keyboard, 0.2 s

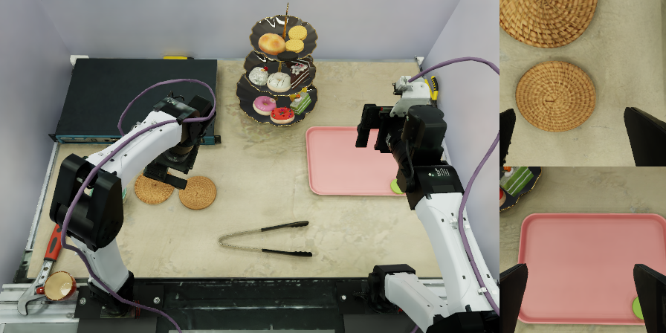R 306 714 483, 0 44 90, 100 0 0, 87. L -162 857 450, -36 92 15, 23 -6 97, 88. Camera 954, 1 88 47, 100 -1 0

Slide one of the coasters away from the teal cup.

L> d1
